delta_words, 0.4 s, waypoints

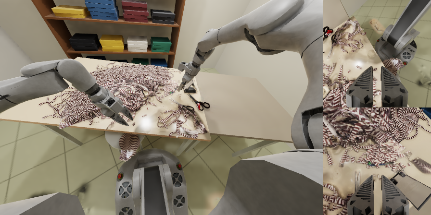R 201 528 636, -16 98 13, 64 0 77, 29. L -147 508 295, 41 91 -2, -54 22 -81, 30. Base. Head -10 51. Camera 592, 7 77 63, 100 -9 0

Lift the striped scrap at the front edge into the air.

R right 0 tipaway 0 open 2 L right 1 down 7 away 4 tipaway 3 cw 15 tipleft 5 open 1 B500500500 E500499
